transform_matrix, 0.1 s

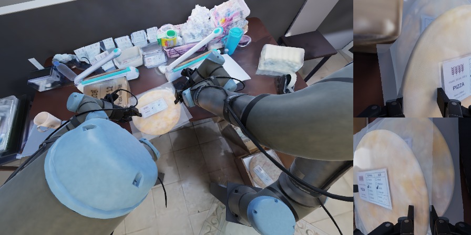R 455 105 75, -32 55 -77, 37 -67 -64, 24. L 330 323 68, 25 -43 -87, 43 -76 49, 49. Camera 81 -6 749, 38 14 -92, 17 -98 -8
right matrix: 0.871 0.373 -0.320 0.455 0.492 -0.672 0.554 0.105 -0.008 -0.640 -0.768 0.075; gripper: 0.024
left matrix: 0.869 0.428 0.248 0.330 0.494 -0.758 -0.425 0.323 0.006 0.492 -0.870 0.068; gripper: 0.049

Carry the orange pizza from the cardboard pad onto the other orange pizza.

right matrix: 0.869 0.375 -0.323 0.458 0.495 -0.664 0.560 0.110 -0.004 -0.647 -0.763 0.070; gripper: 0.000
left matrix: 0.868 0.427 0.254 0.334 0.496 -0.754 -0.431 0.322 0.007 0.500 -0.866 0.062; gripper: 0.048
